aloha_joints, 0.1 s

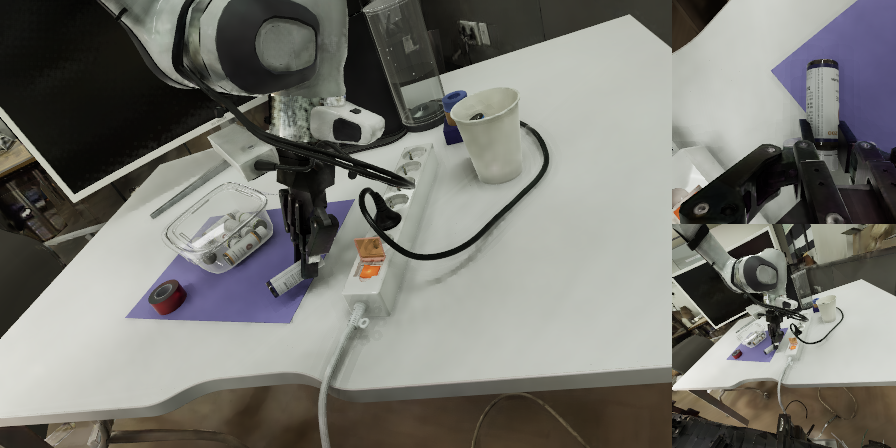R joints -36 37 14 -117 5 130 21, 454 -140 35, -28 34 -90, 76 65 1, 23. Camera 35 -421 374, 76 39 -52, 21 -90 -38
[-0.628, 0.647, 0.241, -2.051, 0.091, 2.264, 0.373, 0.26]

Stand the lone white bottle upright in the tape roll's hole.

[-0.565, 0.365, 0.249, -2.255, 0.107, 2.318, 0.535, 0.00]
